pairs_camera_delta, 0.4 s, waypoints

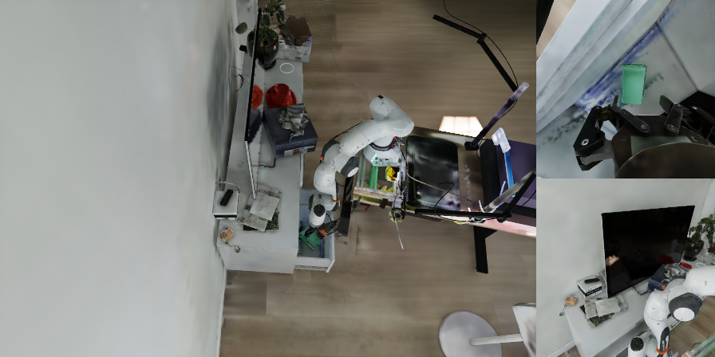R 293 351 2256, 0 50 86, -72 60 -35, 88. Camera 2320, 0 -50 -87

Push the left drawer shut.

position x=+4 y=-31 z=-60 rotation rx=-0.1 ry=+0.0 rz=-0.1 grip=-23
